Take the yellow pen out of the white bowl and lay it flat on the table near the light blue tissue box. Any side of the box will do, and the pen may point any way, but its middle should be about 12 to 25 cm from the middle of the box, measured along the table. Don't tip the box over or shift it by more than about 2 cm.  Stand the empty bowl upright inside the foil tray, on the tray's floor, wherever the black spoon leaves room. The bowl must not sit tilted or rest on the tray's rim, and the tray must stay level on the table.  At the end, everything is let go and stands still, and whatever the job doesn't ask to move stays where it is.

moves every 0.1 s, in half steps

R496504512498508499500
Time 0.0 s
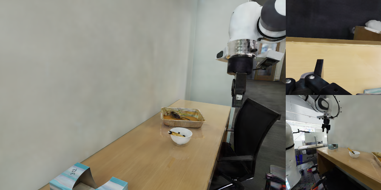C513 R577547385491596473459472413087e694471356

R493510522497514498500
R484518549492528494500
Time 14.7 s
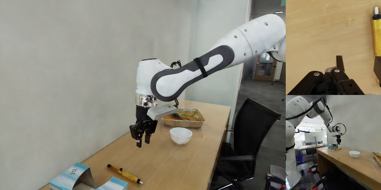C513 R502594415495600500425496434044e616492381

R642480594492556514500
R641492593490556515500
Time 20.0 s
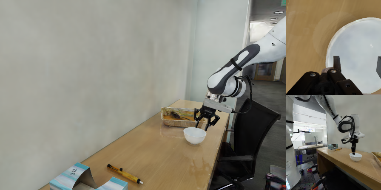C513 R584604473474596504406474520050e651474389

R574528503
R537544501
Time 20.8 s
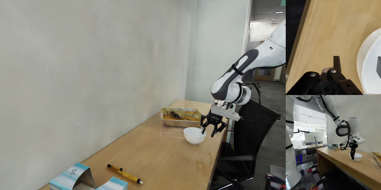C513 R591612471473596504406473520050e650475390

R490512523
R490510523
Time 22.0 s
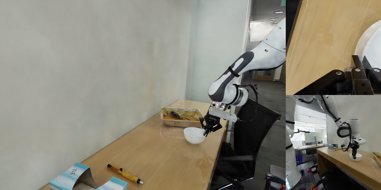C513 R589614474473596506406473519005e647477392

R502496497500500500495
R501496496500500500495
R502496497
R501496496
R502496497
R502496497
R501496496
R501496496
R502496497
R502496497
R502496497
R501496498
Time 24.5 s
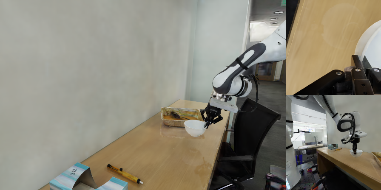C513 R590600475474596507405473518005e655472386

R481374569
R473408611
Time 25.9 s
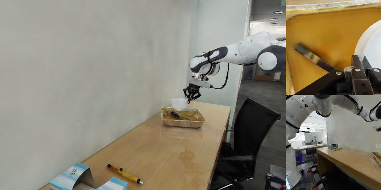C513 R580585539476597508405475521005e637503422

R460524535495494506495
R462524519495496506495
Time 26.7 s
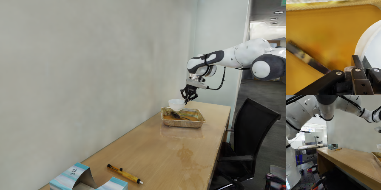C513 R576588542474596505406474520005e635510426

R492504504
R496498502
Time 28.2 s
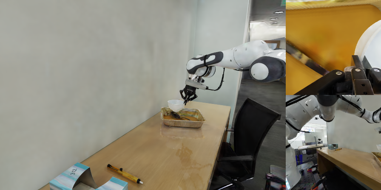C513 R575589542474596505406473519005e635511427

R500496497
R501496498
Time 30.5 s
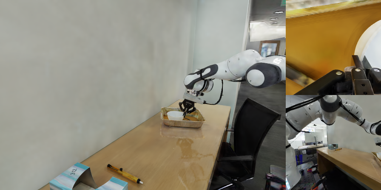C513 R575612542475596508408473527005e632517428

R494512511
R494510511
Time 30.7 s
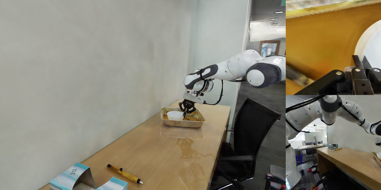C513 R575612542474596508408473528005e632518428

R494510511
R495506509
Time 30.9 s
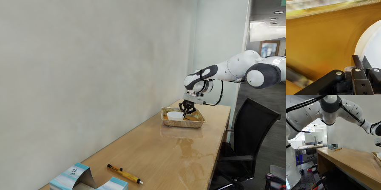C513 R574613543474596508408473529005e632518429

R495502509
R497500508
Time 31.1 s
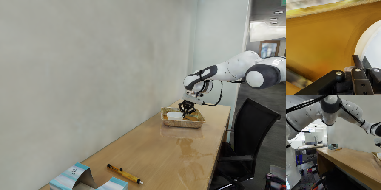C513 R574613543474596508408473529005e632519429

R498498506
hold
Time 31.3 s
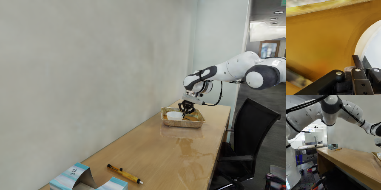C513 R574613544474596509408473529005e632519429

hold
hold
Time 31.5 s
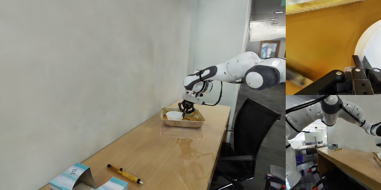C513 R574613544474596509408472529005e632520429

R501500496
R502500494
R502500494
R502500494
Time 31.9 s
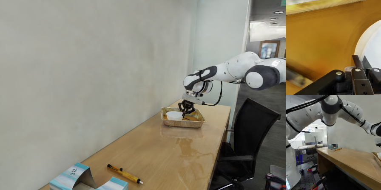C513 R574613544474596509408472529005e632520429

R501500496
R502500497
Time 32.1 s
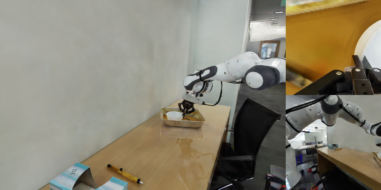C513 R574613544474596509408473529005e632520429

hold
hold
hold
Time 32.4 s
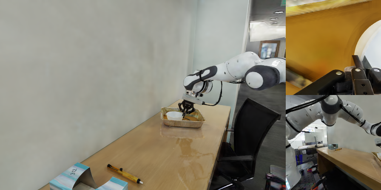C513 R574613544474596508408473529005e632520429

R501498498500498500532
R501498498500498500532
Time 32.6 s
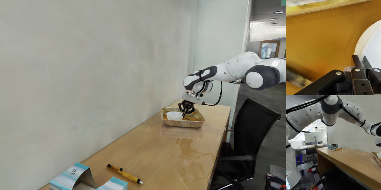C513 R574613544474596508408473529010e632520429

R501498498500498500531
R502502497500498500521
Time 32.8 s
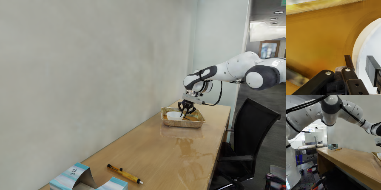C513 R574613544474596509408472529028e632520429

R504504495498498499512
R504504495
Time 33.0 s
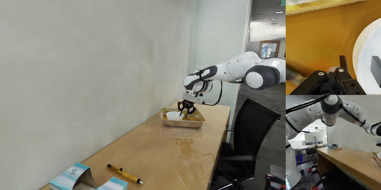C513 R574613544474596508408473529036e632520429

R502502497
hold
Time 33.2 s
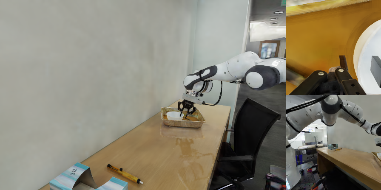C513 R574613544474596508408473529036e632520429

hold
hold
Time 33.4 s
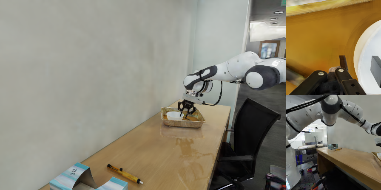C513 R574613544474596508408473529036e632520429

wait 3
R507482498
R511462496
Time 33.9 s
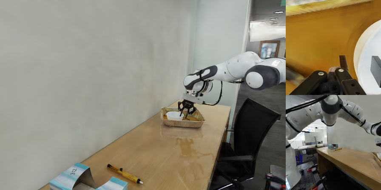C513 R574612544474596508408473529036e632519429

R522424492500500500507
R533392488500500500507
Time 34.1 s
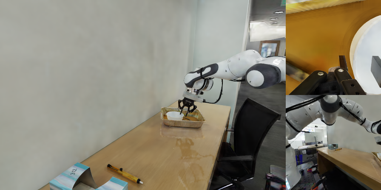C513 R574607544473596508408472528040e633517429

R541378484498502499525
R546378478500502497518
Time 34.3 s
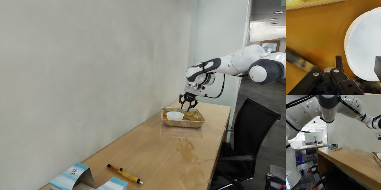C513 R576597544472596508408471528050e635512427

R539406477500502497525
R533434478498502496515
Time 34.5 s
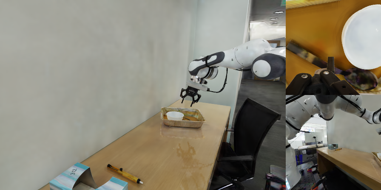C513 R579589543472596508408471528067e636508425

R523470480498502496506
R517494485
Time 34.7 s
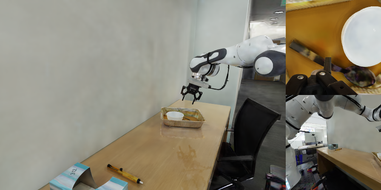C513 R580585542472596508408471528070e637506424

R513508490
R511510493
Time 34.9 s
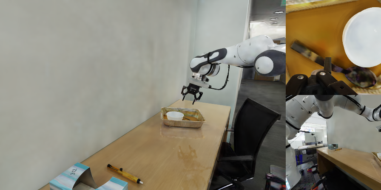C513 R580586542472596507408471528070e637505424

R509508495
R505502497
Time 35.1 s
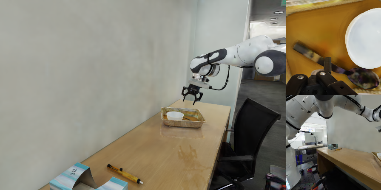C513 R581587542473596507408472528070e637505424

hold
hold
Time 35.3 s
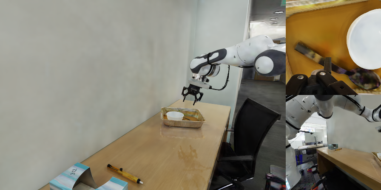C513 R581587541474596507408473528070e637505424

hold
hold
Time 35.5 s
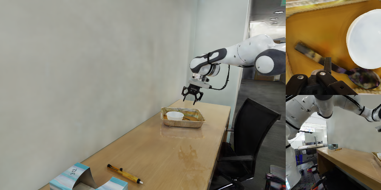C513 R581586541474596507408473528070e637504423

hold
hold
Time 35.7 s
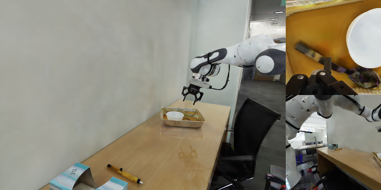C513 R581586541474596508408473528070e637504423

hold
hold
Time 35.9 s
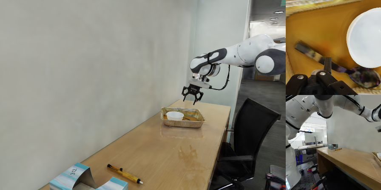C513 R581586541474596508408473529070e637504423

hold
hold
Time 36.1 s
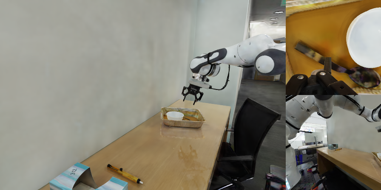C513 R581586541474596508408473529070e637504423

hold
hold
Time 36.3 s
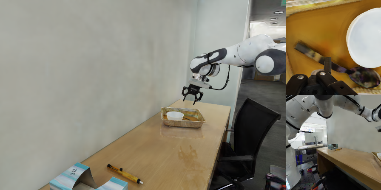C513 R581586541474596508408473529070e637504423

hold
hold
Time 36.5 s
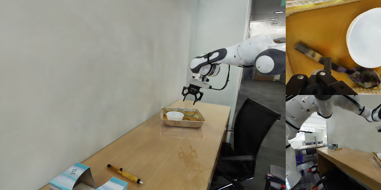C513 R581586541474596508408473529070e637504423

hold
hold
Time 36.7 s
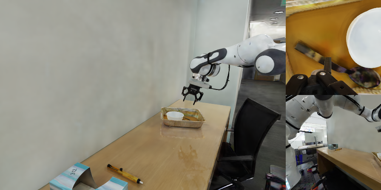C513 R581586541474596508408473529070e637504423

hold
hold
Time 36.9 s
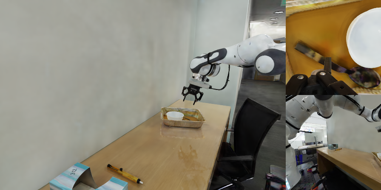C513 R581586541474596508408473529070e637504423

done
